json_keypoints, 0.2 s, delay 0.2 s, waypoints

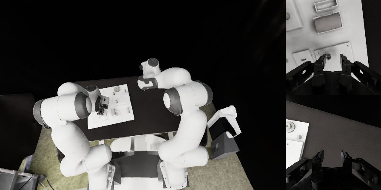R 641 -104 183, 32 11 -94, 33 -94 0, 44. L 432 275 53, -2 0 -100, -100 9 2, 36. Camera -175 -33 1194, 55 -3 -83, -6 -100 -1
{"right": {"points": [602.2, -116.7, 296.0, 630.4, -73.6, 183.0, 651.3, -133.9, 183.2]}, "left": {"points": [434.9, 274.1, 172.9, 404.4, 277.0, 53.6, 460.1, 272.2, 52.3]}}

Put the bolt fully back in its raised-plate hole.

{"right": {"points": [601.7, -117.5, 295.4, 629.9, -74.0, 182.5, 651.0, -134.7, 182.6]}, "left": {"points": [443.7, 275.2, 163.6, 415.9, 277.4, 43.6, 471.5, 272.6, 43.6]}}
